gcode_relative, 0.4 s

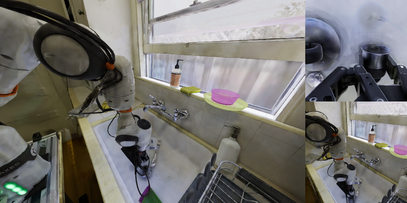R 443 -97 -154, -2 17 -99, -12 98 17, 39. Camera 238 -462 500, 58 67 -46, 76 -65 1

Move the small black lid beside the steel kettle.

G91 G1 X-25.7 Y8.8 Z8.5 A-0.8 B0.2 C22.4 S0.0
